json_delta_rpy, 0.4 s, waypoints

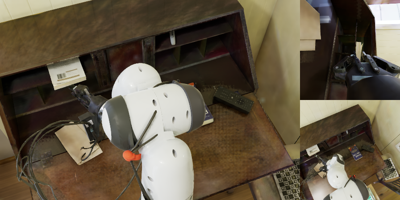R 652 124 148, 84 53 -11, 9 7 99, 30. Camera -158 84 1198, 53 -17 -83, -32 -95 -1

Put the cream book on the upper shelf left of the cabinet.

{"arm": {"position": {"x": -2.2, "y": -2.0, "z": 3.9}, "rotation": {"roll": 0.7, "pitch": 0.8, "yaw": 0.0}, "grip": 0.09}}
